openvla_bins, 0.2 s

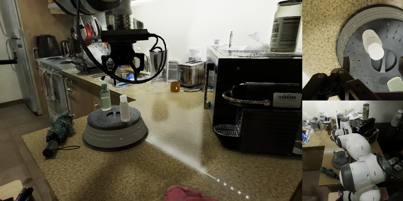R -89 -62 700, 5 93 35, -98 11 -15, 66. Camera 409, -2 -94 -34

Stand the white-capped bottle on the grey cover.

128 128 128 128 128 128 192
